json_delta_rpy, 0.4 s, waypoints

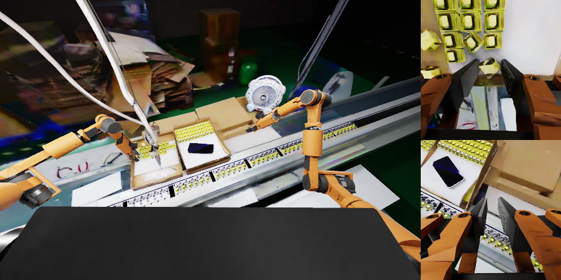R 584 -220 339, 32 38 -87, 76 -65 0, 18. L 516 452 151, 2 -5 -100, -96 -29 -1, 36. Base. Camera 55 -2 921, 61 0 -79, 0 -100 1

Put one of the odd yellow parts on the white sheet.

{"right": {"position": {"x": 0.4, "y": -0.7, "z": 0.4}, "rotation": {"roll": 0.0, "pitch": -0.1, "yaw": -0.1}, "grip": 0.26}, "left": {"position": {"x": -4.2, "y": -1.9, "z": 13.2}, "rotation": {"roll": 0.5, "pitch": 0.5, "yaw": -0.3}, "grip": 0.42}}
